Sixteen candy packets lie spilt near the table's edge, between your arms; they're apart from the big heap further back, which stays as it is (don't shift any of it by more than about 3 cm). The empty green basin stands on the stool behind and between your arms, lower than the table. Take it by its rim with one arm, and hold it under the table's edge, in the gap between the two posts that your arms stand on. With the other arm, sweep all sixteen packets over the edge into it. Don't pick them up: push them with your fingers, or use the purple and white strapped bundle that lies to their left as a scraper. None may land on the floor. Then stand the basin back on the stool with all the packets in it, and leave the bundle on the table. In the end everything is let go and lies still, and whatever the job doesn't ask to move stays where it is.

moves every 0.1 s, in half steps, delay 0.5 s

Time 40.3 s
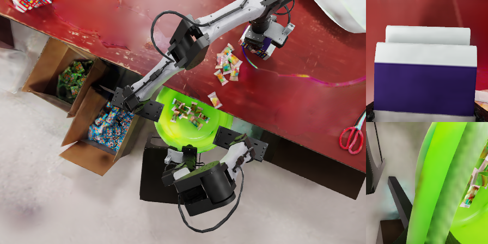C588 R500745226506590544508456589014 L566698328529594481448499414061

L500532506500504500514
L502514506
L502508506501500498496
L498508507502500499489
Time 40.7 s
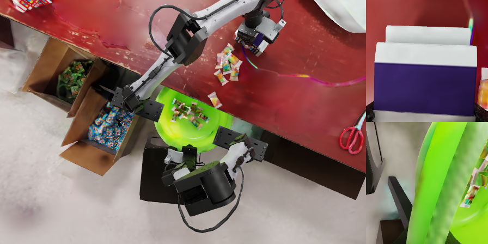C588 R500745226506590544508456589014 L560703335527594479442498419061

L495510506502500501495
L494510508
L494508508
L496504507
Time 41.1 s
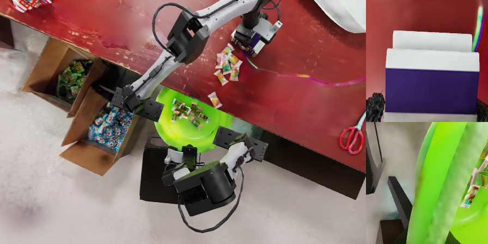C588 R500745226506590544508456589014 L560707336526594478440498420071

L490504501
L486504494
L478496482
L473476475
